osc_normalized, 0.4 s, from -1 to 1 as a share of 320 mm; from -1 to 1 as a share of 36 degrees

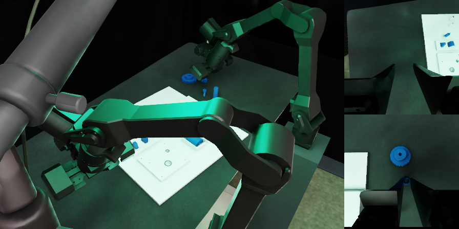R 417 -331 46, 43 -9 -90, -20 -98 0, 11. L 339 306 133, 47 -9 -88, -20 -98 0, 40. Camera -68 533 652, 46 -62 -63, -80 -60 0

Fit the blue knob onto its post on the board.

[0.011, 0.007, 0.003, 0.000, 0.002, 0.014, 1.00, 0.000, 0.000, 0.000, 0.000, 0.000, 0.000, 0.08]
